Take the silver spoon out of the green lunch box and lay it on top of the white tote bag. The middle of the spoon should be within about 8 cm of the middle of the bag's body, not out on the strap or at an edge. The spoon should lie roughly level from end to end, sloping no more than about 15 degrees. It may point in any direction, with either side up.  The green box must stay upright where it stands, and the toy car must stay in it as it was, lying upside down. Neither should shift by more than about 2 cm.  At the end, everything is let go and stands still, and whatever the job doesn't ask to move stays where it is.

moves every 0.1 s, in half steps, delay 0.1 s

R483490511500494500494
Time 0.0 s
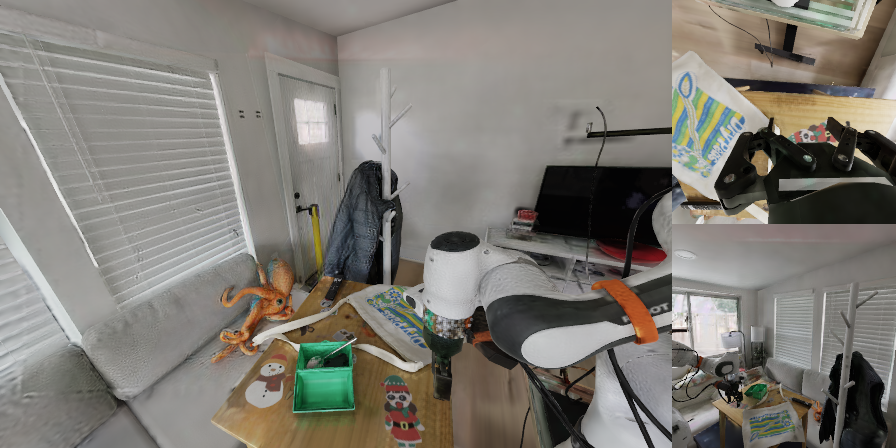C521 R546629339504600503467505406088e653524302

R464478521499486502494
R428460543497472501482
R396444566497462501488
R373442582496454500478
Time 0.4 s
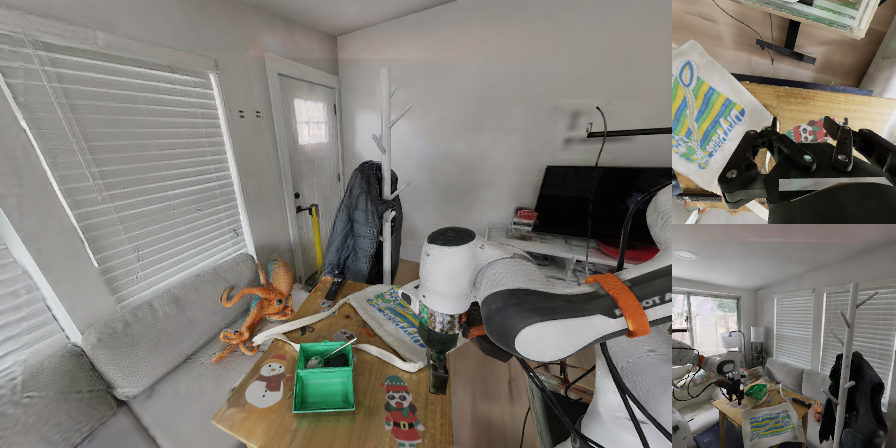C521 R542626341502600504474504404074e650523304

R362448589494452498487
R359460592495450496476
R357470591495450496485
R368480585496454494482
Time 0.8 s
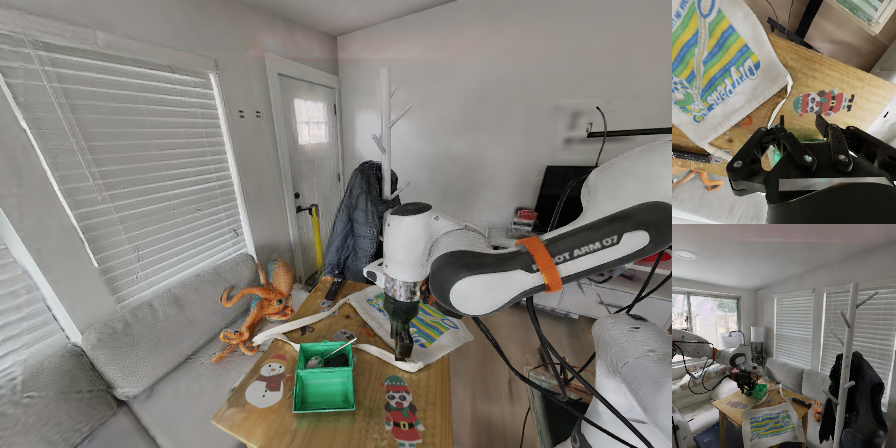C521 R522617354497600502499502400050e634520313

R379486576496458494488
R407492561496470492495
R428494550498480493500
R456494532498488493500
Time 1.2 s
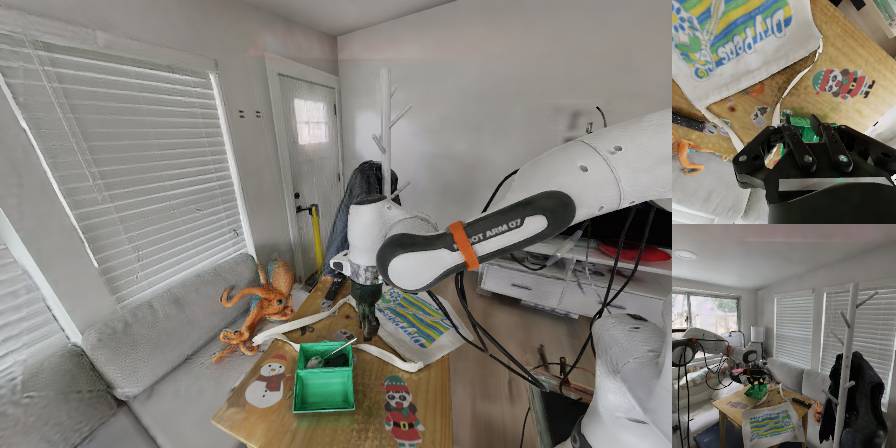C521 R506617363497600500515501401038e619520320

R477490521500492494500
R493488512500494496500
R499486508501496496500
R504488508
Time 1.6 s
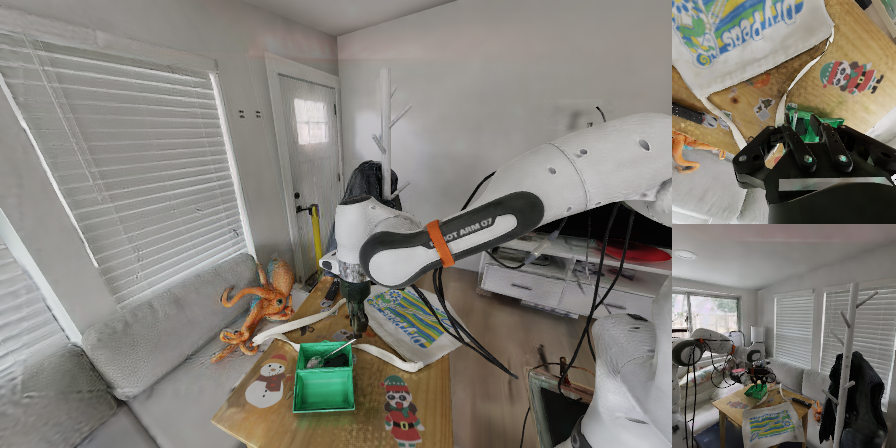C521 R503617364498600500517500401038e614521322

R504488508
R502490507
R500494504
hold
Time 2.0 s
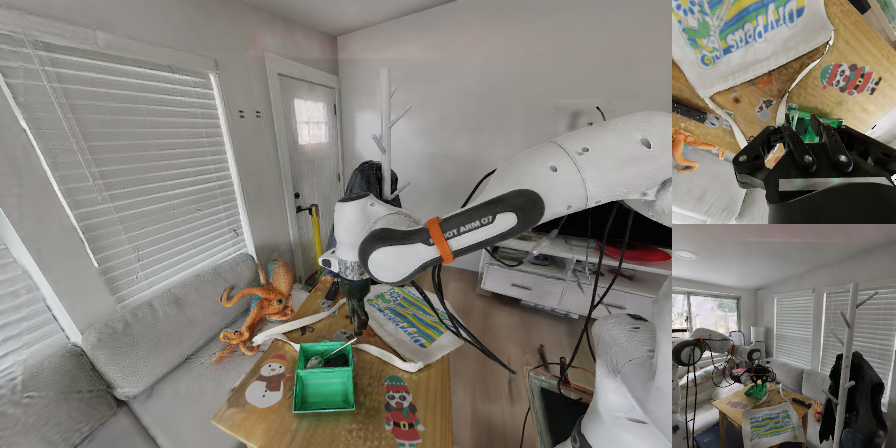C521 R504615365499600500518500402038e614521322

hold
R499504502
hold
hold
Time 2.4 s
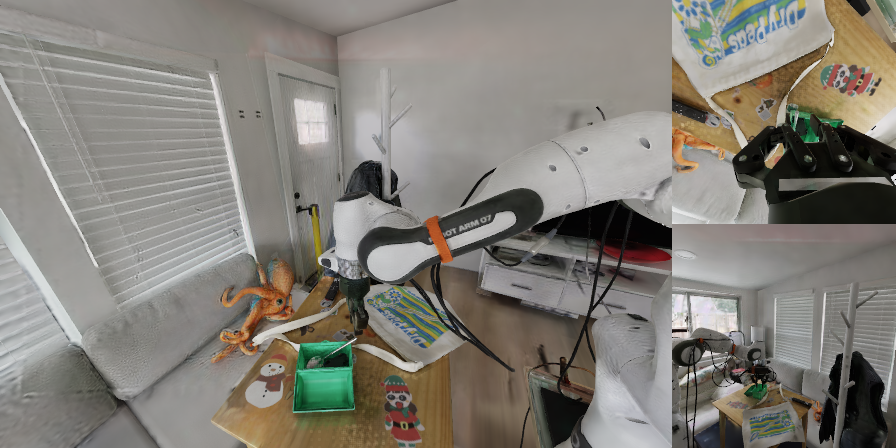C521 R504616365500600500518500402038e614521322

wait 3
R501516498
R501530498
R501540496
R500538496499498502500
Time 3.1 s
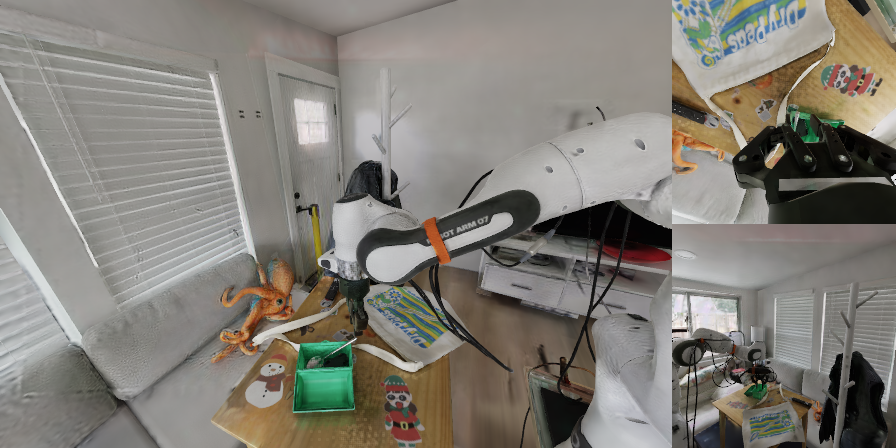C521 R504618365501600500518500402038e612521323

R499538497
R499534497
R499530497
R500530496
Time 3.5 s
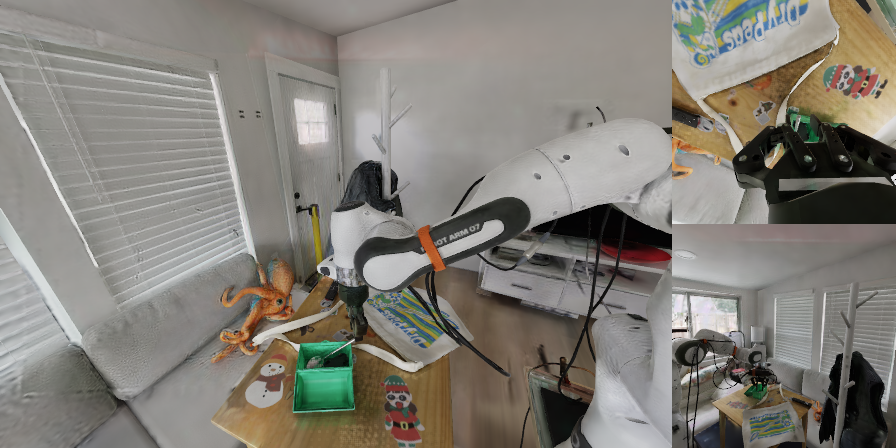C521 R504621365502600499519499402038e611522323

R500526496
R500526496
R500524496
R500520496
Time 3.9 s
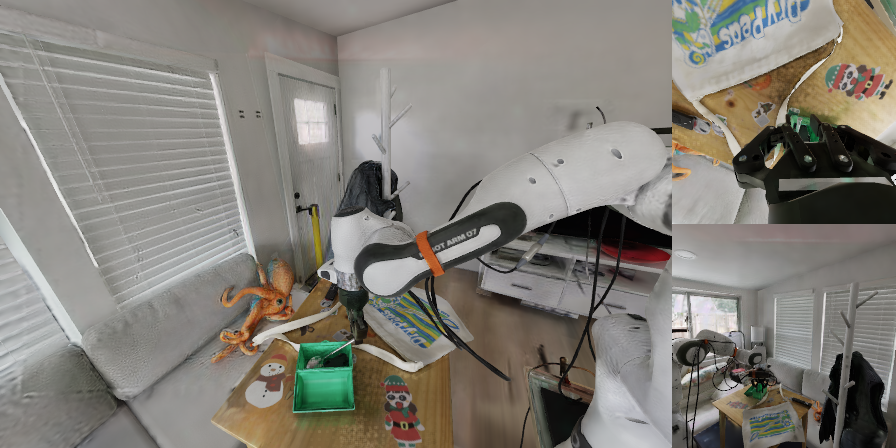C521 R504624365502600499519499402038e610522324

R500514496
R500512496502500505462
R500508496502500505462
R501508496500500504464
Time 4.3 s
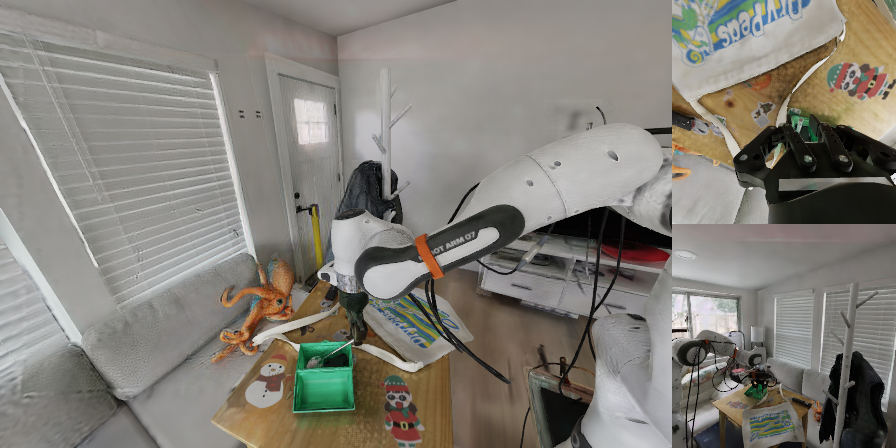C521 R503626365501600500519499402026e610522324

R504504495501500503474
R504498495501500503483
R503494497500500500492
R505494498500500500492
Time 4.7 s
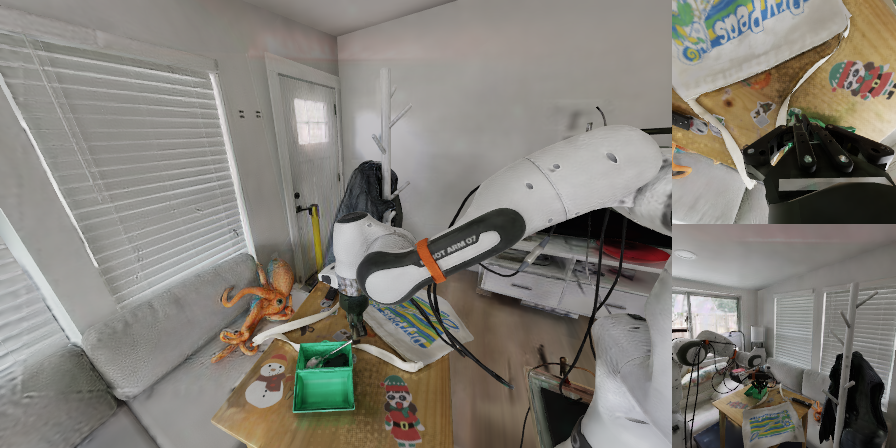C521 R503627365500600500519500402008e610522324

R504496500500500500492
R503496499
hold
hold
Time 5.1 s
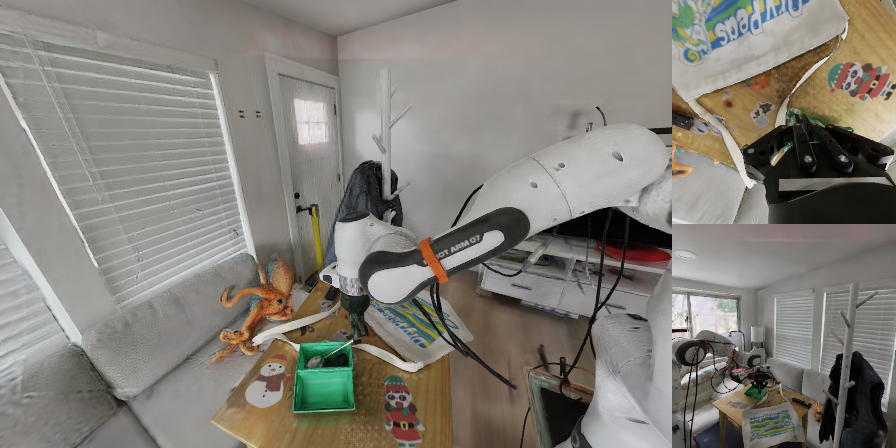C521 R504626365500600500519500402008e611522323

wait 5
R507486498499500502492
R514472497499500504492
R523446496496500516492
R532426495495500526492
R536416496492502531492
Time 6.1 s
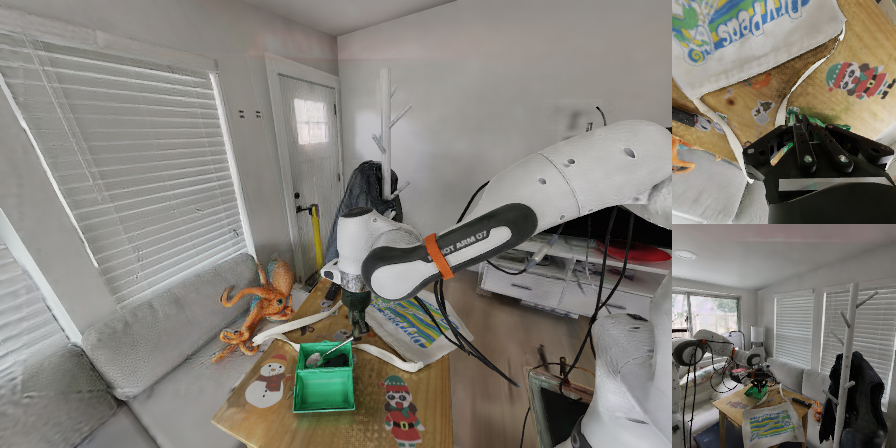C521 R504621364495600499520500402008e616521321

R534416500493502536492
R526442499495502526492
R517470500497500518492
R508494501498500510492
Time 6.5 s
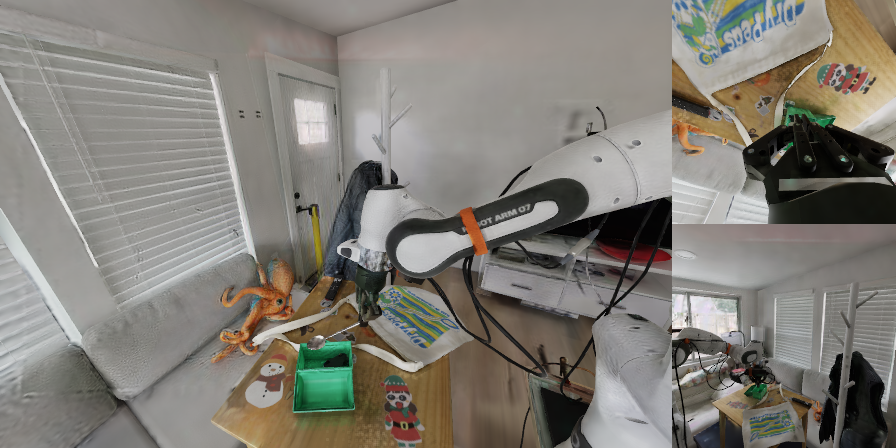C521 R508611364484599497519500402008e626519318

R499506502498500506492
R496508505
R493504506
R493502506
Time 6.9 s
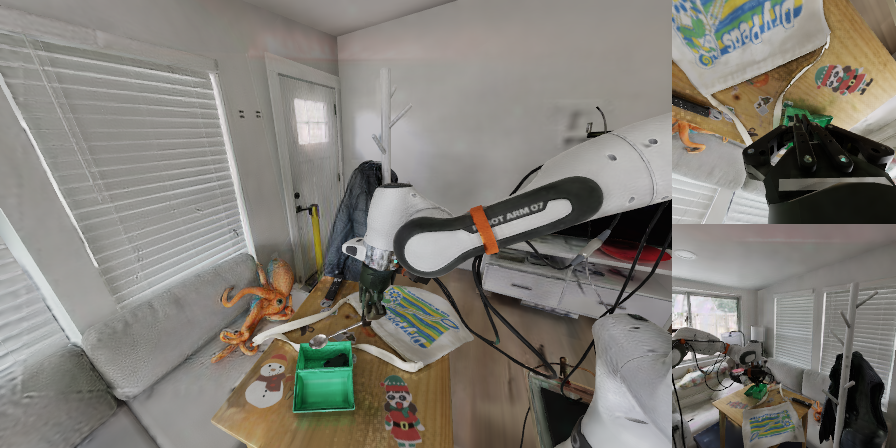C521 R509610363481598497519500402008e629519317

R495502507
R496502505
hold
hold
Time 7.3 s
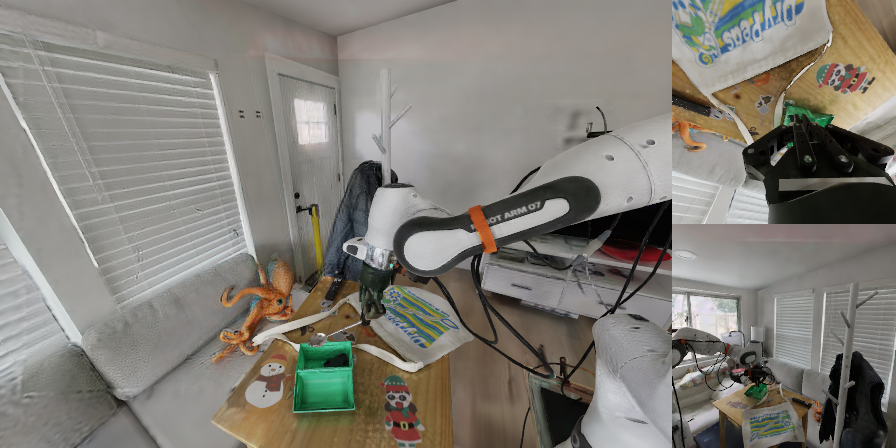C521 R509611364480598496519500402008e629519317

hold
hold
hold
hold
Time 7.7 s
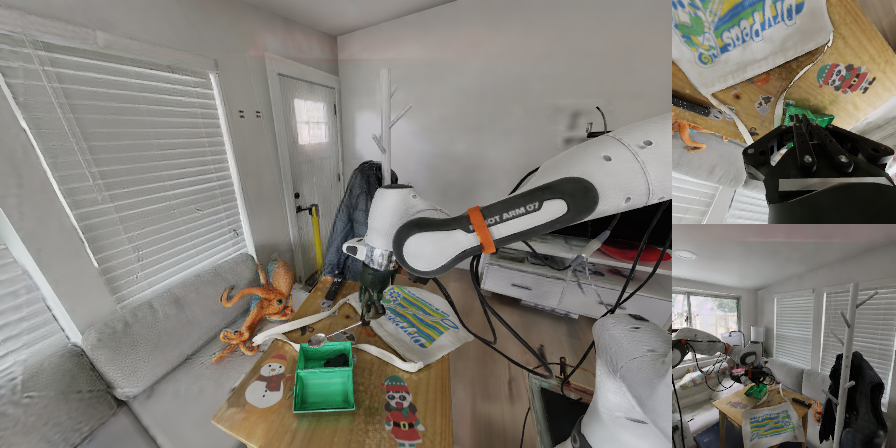C521 R509611364480598496519500402008e629519317

hold
R515496512501500503492
R533494525500500504492
R567496549499500508492
R597498566498500512492
R624502579498500516492
R641506581497500518492
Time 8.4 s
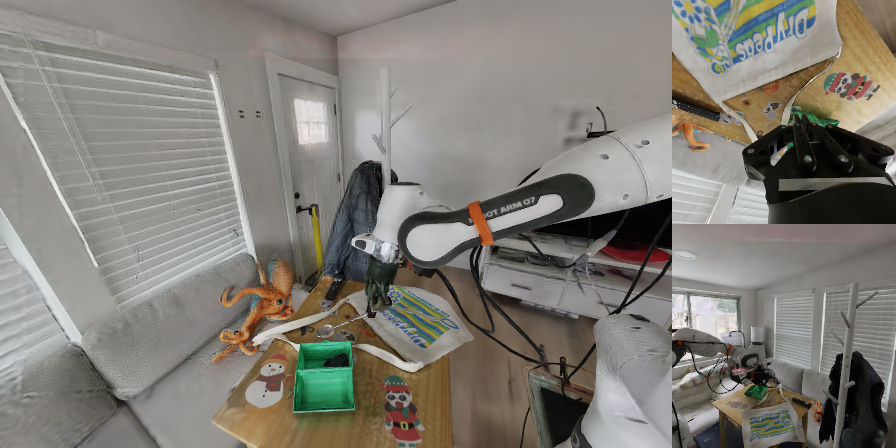C521 R518611375477597496519500402008e634520316

R646512578497500520492
R645520574497500520492
R638530569499500521492
R633540567499500521492
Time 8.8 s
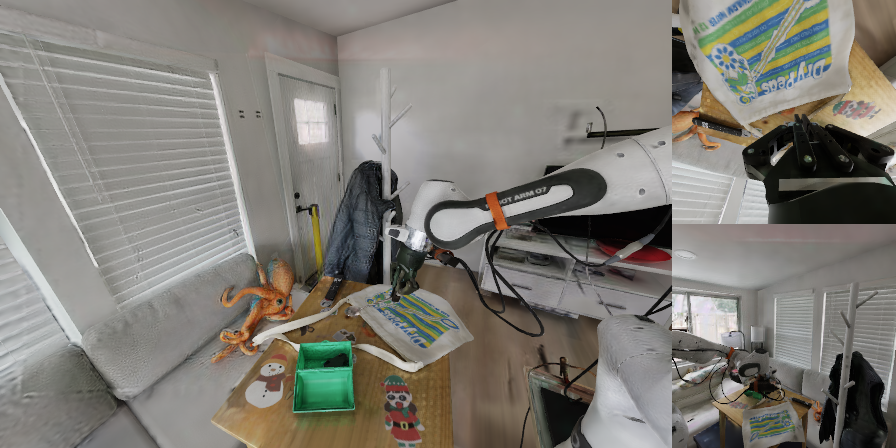C521 R539614391468595494518500402008e644521314

R627554565497498518492
R621564565498498516492
R607572557498498510492
R590580551500498506492
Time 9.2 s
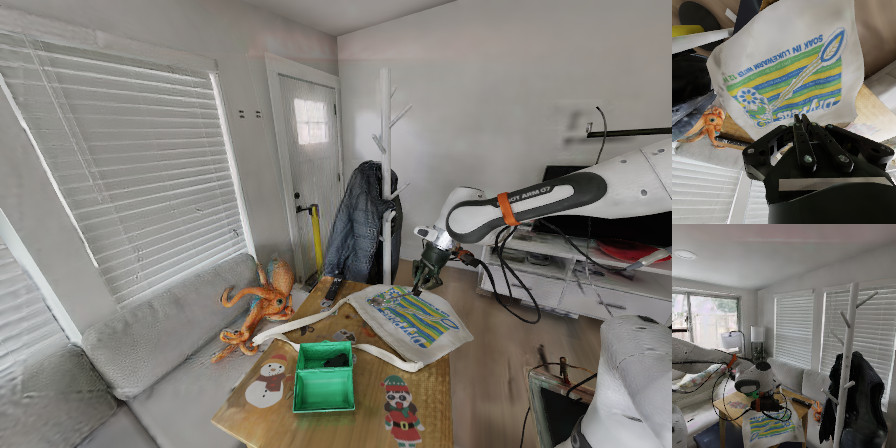C521 R556621402461592494518501402008e649522315

R565580537
R547580528
R528570517
R514560508
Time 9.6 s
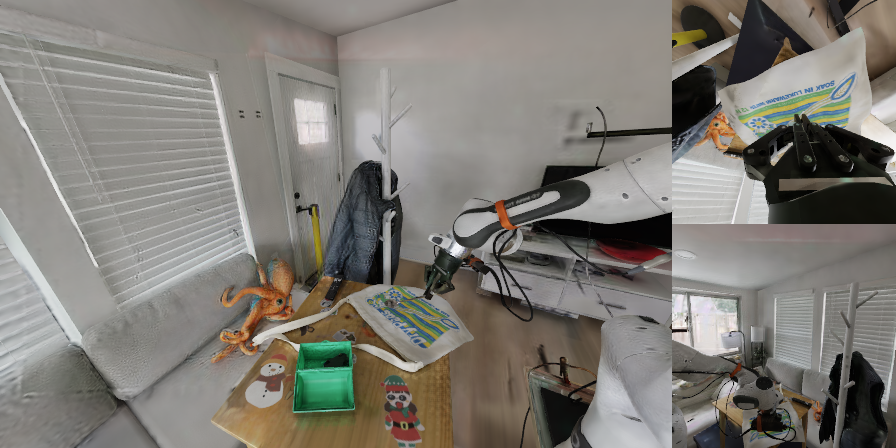C521 R567631409459591494518501402008e648522318

R504542501
R497530497
R494516493
R494510493
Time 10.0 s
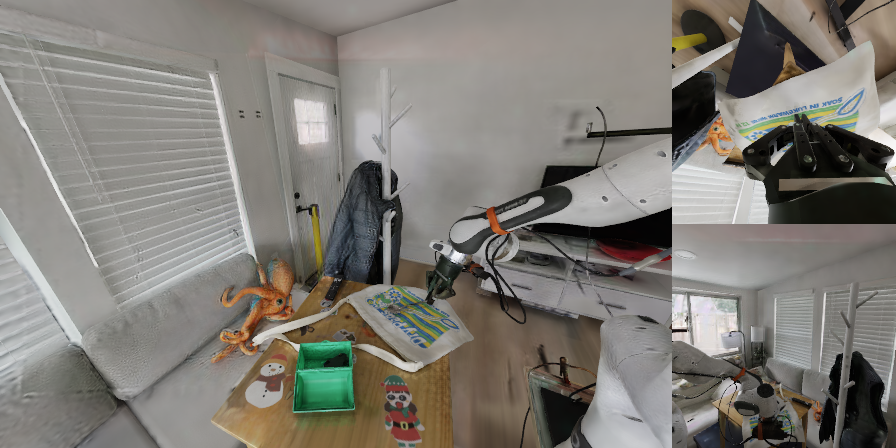C521 R569638410460592494518501402008e645521321

R493504491
R493504491
R493502491
R493502491
R495502492
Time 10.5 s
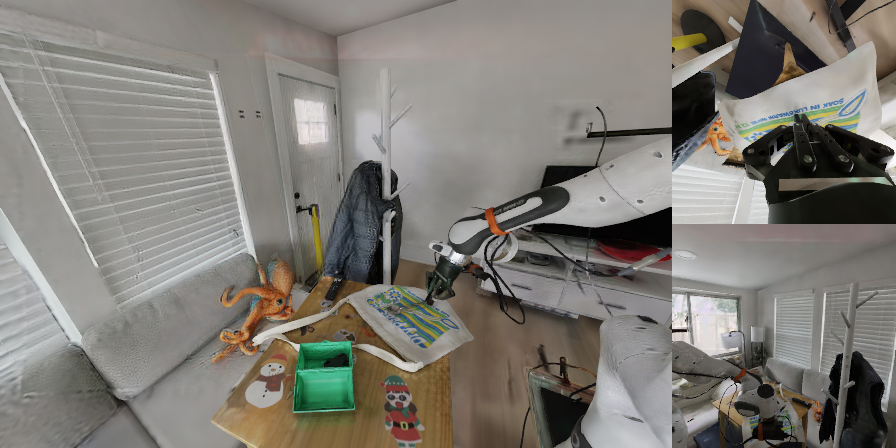C521 R569638410460592494519501402008e644521322

R496502492
R498500495
hold
hold
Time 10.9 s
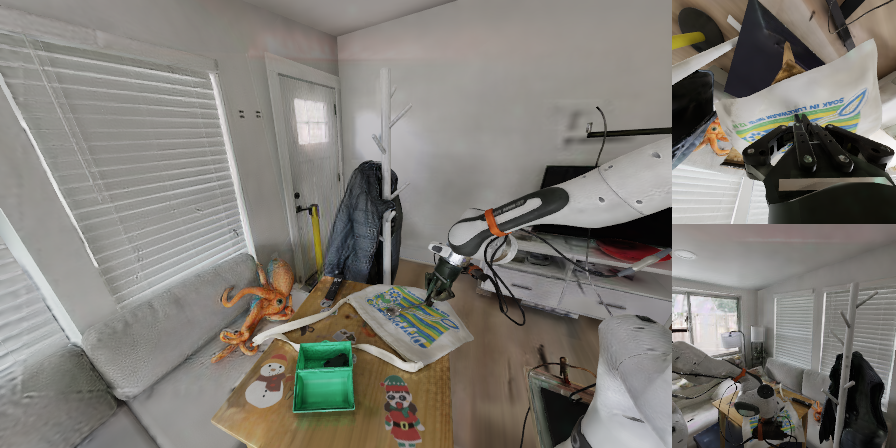C521 R569639410460591493519501402008e645521322

hold
hold
hold
hold
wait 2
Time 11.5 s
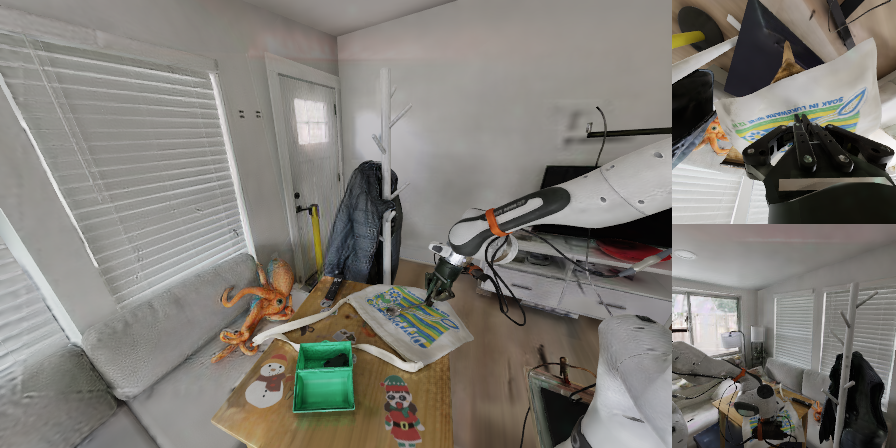C521 R568639409460591493519501402008e645521322

hold
hold
hold
R502500501500500500540
R502500501500500500540
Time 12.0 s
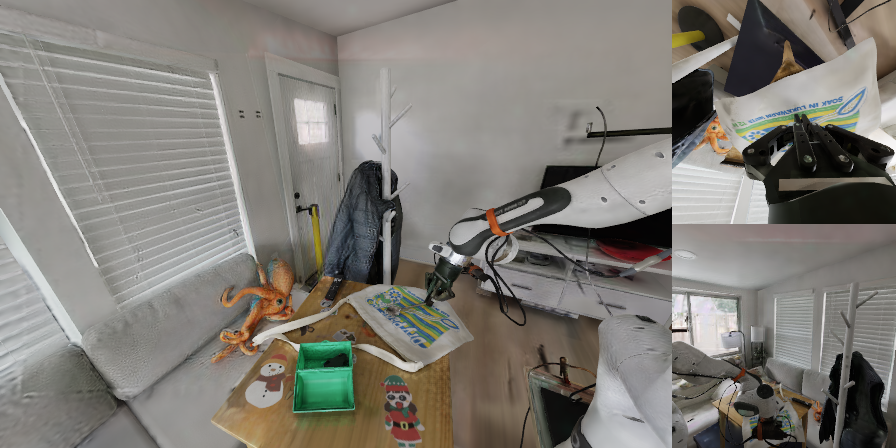C521 R568638409459591493519501402009e645521322

R502498501500500500540
R502496501500500500540
R506480500500500500540
R510466502500500500540
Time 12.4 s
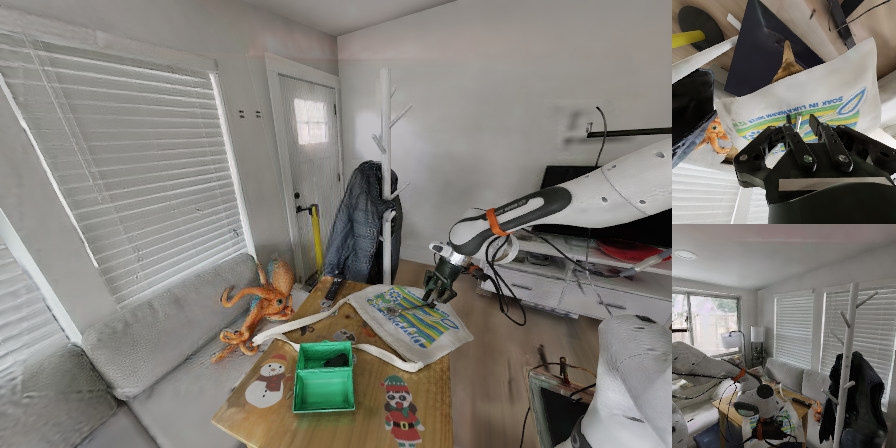C521 R568638409459591493519501402040e646521321

R525438503498500499540
R541414505499500497535
R550406504497502497526
R552406505497502497518
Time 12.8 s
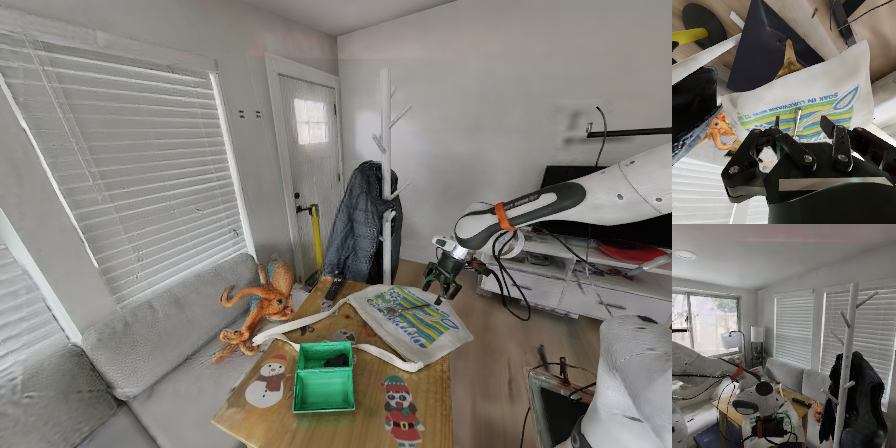C521 R571630411457590494520503402079e651522317

R539434500496502494509
R527462497495502492500
R517484496495502490500
R511496498495502490500
